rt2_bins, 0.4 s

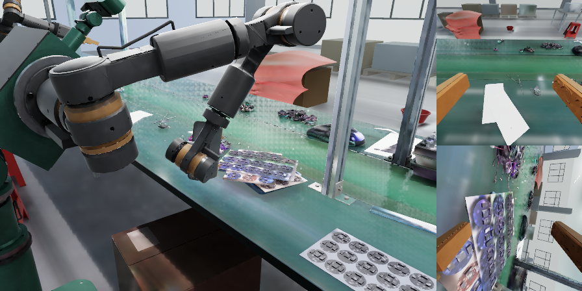R 380 -230 111, 80 47 -38, 32 20 92, 72. L 321 495 366, 93 -1 -36, 0 -100 1, 72. Camera -172 -891 479, 59 71 -38, 77 -64 0

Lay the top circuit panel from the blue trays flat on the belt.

0 130 129 118 128 128 128 0 128 128 128 128 128 128 0
